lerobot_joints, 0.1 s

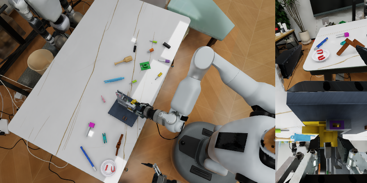R joints 33 73 -90 106 -58 -27 -80, 586 -13 42, 85 -9 -52, 10 100 0, 32. L joints 106 -81 -48 -142 -7 8 0, 399 313 139, 100 9 -3, 8 -97 -24, 102. Camera 450 205 1100, 13 -28 -95, -91 -41 0
{"right_j1.pos": 33.3, "right_j2.pos": 72.8, "right_j3.pos": -89.6, "right_j4.pos": 105.9, "right_j5.pos": -58.0, "right_j6.pos": -27.2, "right_j7.pos": -80.2, "right_grip.pos": 31, "left_j1.pos": 106.2, "left_j2.pos": -81.0, "left_j3.pos": -47.9, "left_j4.pos": -141.9, "left_j5.pos": -6.5, "left_j6.pos": 8.2, "left_j7.pos": -0.4, "left_grip.pos": 100}

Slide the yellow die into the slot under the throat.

{"right_j1.pos": 33.2, "right_j2.pos": 74.1, "right_j3.pos": -89.2, "right_j4.pos": 104.9, "right_j5.pos": -57.6, "right_j6.pos": -27.0, "right_j7.pos": -80.6, "right_grip.pos": 0, "left_j1.pos": 106.2, "left_j2.pos": -81.0, "left_j3.pos": -47.9, "left_j4.pos": -141.9, "left_j5.pos": -6.5, "left_j6.pos": 8.2, "left_j7.pos": -0.4, "left_grip.pos": 100}
